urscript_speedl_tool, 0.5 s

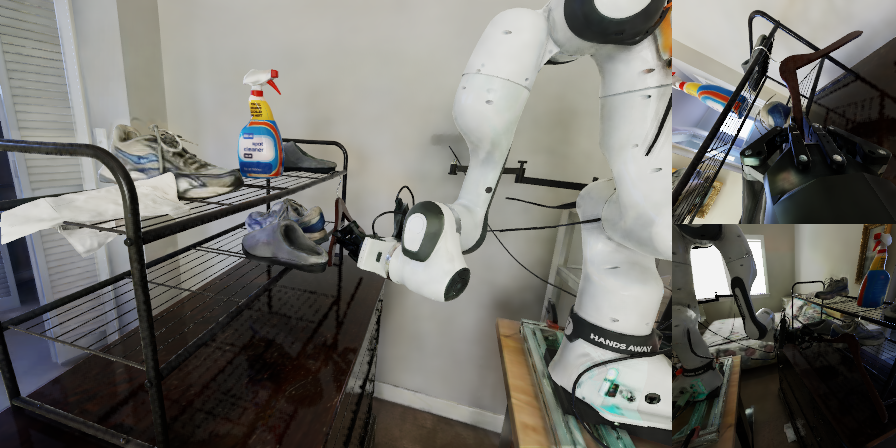R 21 260 795, -60 3 80, 38 89 25, 19. Camera 436, 1 27 96, 100 -5 0

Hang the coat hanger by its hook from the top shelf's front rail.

speedl(in_tool([-0.001, 0.001, 0.000, 0.00, 0.00, 0.00]), a=5)
rq_move(111)
